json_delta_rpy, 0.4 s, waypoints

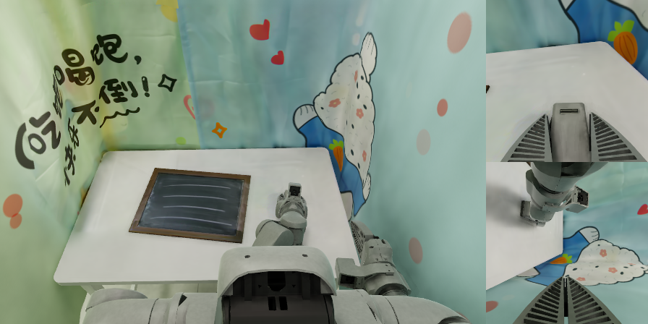R 337 -270 211, 93 -2 -36, 36 1 93, 1. L 567 -136 24, 78 -13 -62, -17 -99 0, 58. Camera -117 32 960, 68 1 -73, -1 -100 -1

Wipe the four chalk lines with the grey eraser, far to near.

{"right": {"grip": 0.02}, "left": {"position": {"x": -1.1, "y": 0.2, "z": 31.3}, "grip": 0.45}}
